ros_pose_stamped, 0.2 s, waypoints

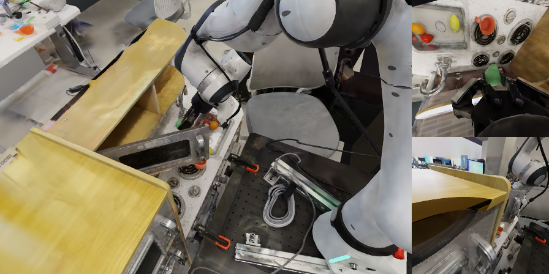R 575 -158 220, 46 29 -84, -17 96 23, 43. Camera 240 315 922, 27 -53 -80, -89 -45 -1
pose: {position: {x: 0.5750, y: -0.1579, z: 0.2197}, orientation: {x: -0.056, y: 0.958, z: 0.135, w: 0.248}}
gripper: {position: 0.0433}

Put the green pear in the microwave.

pose: {position: {x: 0.5726, y: -0.1255, z: 0.2596}, orientation: {x: -0.137, y: 0.932, z: 0.131, w: 0.308}}
gripper: {position: 0.0036}
